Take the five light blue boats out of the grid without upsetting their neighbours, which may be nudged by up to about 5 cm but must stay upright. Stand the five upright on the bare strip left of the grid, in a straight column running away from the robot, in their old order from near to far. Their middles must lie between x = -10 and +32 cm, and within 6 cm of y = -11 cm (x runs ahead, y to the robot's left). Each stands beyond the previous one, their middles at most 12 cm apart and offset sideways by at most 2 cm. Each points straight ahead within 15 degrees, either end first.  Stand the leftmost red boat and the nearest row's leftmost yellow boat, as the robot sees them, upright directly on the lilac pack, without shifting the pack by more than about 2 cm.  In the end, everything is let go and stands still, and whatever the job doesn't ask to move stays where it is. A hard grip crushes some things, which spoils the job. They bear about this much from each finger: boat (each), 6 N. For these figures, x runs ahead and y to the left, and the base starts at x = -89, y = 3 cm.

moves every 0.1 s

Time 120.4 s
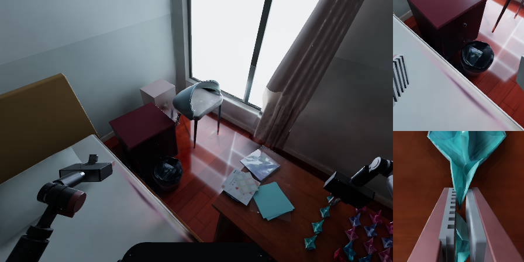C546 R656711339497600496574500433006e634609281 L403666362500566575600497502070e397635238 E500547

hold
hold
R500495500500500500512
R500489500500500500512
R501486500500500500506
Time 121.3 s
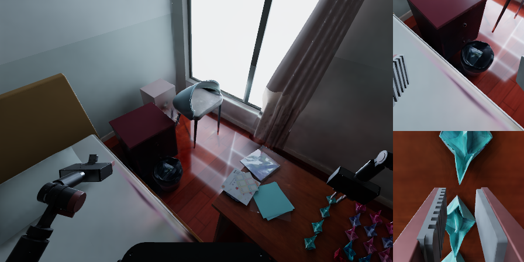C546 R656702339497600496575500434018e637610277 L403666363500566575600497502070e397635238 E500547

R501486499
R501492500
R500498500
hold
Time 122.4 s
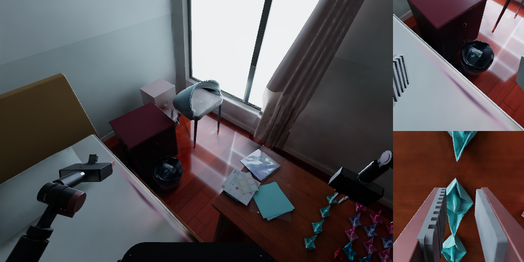C546 R654698336497600497575500434018e639613271 L403666363500566575600497502070e397635238 E500547

R492500488
R493500487
R493500487
R493500487
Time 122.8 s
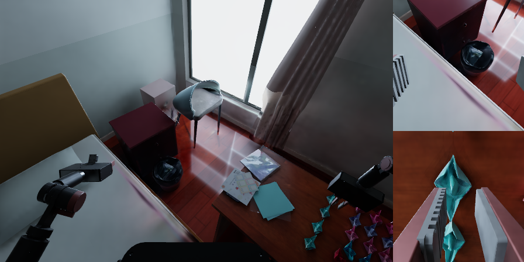C546 R650698331498600497575500434018e640616263 L403666363500566575600497502070e397635238 E500547

R496500492
R496501492
R493500489501500499500
R492500487
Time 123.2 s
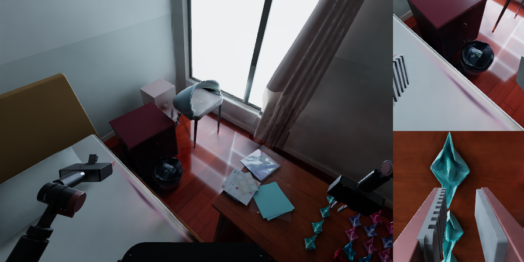C546 R648698327498600498575500434018e641617258 L403666363500566575600497502070e397635238 E500547

R493500487
R493501487
R493500488
R492500488500499499500
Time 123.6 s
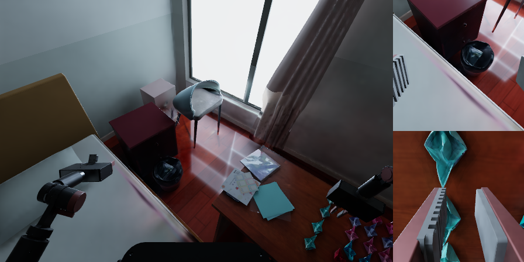C546 R645697322499600498575500434018e642619253 L403666363500566575600497502070e397635238 E500547

R492500488
R495501491
R496501491
R494500489
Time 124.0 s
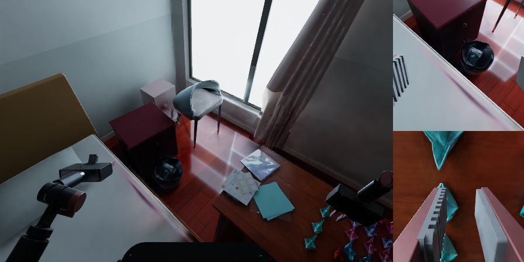C546 R642697318499600498575499434018e642619248 L403666363500566575600497502070e397635238 E500547

R493500488501500500500
R492500488
R492501487
R493501487
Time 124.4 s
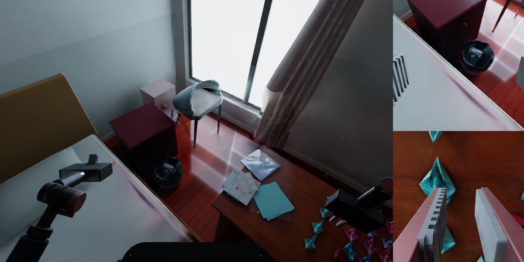C546 R639697312499600499575500434018e643620243 L403666363500566575600497502070e397635238 E500547

R493500488501500499500
R492500488e496504486
R495501492e496504492
R495501492
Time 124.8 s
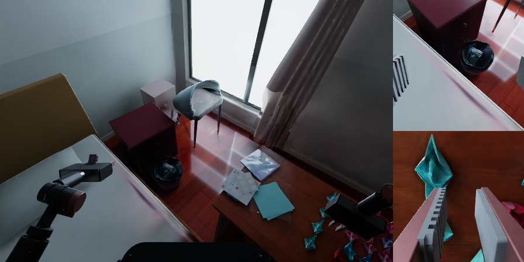C546 R637697309500600500575500434018e642621238 L403666363500566575600497502070e397635238 E500547

R494501489
R493501487
R492501488500499499500
R492501488
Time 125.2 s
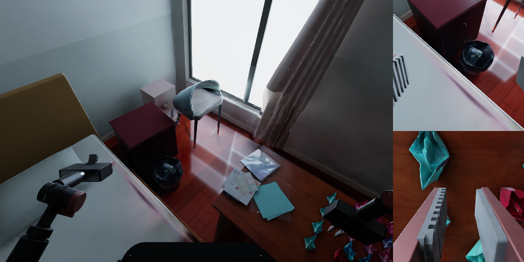C546 R633697304501600500575500434018e642621233 L403666363500566575600497502070e397635238 E500547

R492501487
R493501487501500500500
R493501488
R495501492
